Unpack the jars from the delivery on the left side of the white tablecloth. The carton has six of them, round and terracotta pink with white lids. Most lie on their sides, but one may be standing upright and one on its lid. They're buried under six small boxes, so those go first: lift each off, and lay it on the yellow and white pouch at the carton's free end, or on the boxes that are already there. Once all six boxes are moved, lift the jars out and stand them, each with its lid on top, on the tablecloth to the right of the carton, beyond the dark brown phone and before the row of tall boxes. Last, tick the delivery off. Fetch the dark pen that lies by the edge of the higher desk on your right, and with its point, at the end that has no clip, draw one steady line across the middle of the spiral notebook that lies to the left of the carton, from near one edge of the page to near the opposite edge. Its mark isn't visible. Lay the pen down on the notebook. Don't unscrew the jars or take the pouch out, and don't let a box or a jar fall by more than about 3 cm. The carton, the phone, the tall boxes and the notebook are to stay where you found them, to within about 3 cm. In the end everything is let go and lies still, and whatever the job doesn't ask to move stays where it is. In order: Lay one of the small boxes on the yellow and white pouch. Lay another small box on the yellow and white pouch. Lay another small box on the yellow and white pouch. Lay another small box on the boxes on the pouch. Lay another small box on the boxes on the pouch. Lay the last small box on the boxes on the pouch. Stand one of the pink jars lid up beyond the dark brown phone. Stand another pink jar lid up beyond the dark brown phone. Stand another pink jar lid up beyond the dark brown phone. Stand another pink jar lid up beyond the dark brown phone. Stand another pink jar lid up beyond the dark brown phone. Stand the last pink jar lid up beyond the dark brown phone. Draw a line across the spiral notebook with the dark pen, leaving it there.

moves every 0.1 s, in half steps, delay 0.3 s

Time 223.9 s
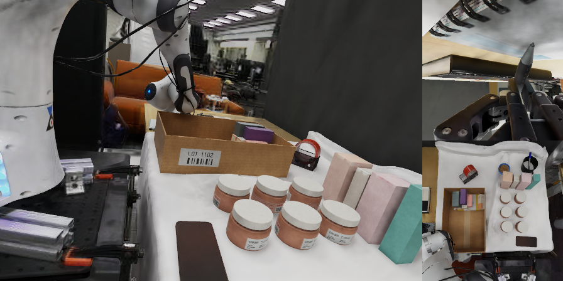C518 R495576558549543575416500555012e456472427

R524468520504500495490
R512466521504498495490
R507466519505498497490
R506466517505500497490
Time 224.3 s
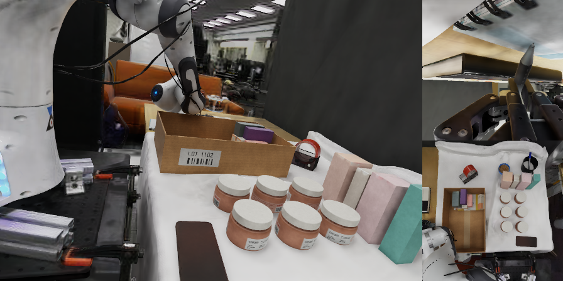C518 R502576559549544575416500555012e458475426

R506466517
R504470514
R502476511
R499486505
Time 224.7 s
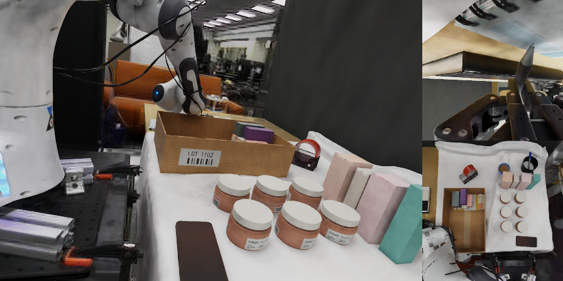C518 R502575559549543576416500554012e459476426

R497492502
R496496498
R498496497
R500496496
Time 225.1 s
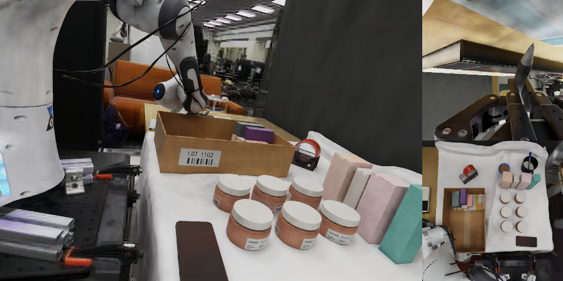C518 R503572561550541576416499555012e459476426

R500496496
R500496496
R500498496
R500498496
R500500496
hold
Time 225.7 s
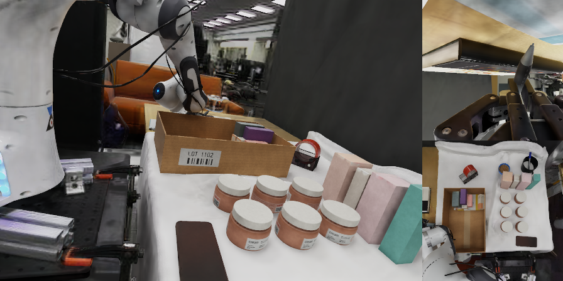C518 R503572561549541577416499554012e459476426

hold
hold
hold
hold
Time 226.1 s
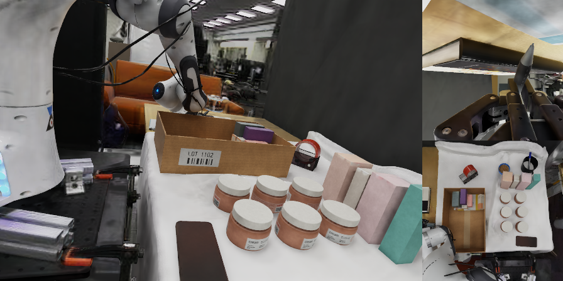C518 R503572561550541576416500555012e459475426

hold
R503474501498502501490
R503448501498506504490
R492436495494514509490
R482434485491520512490
R460462473485528518490
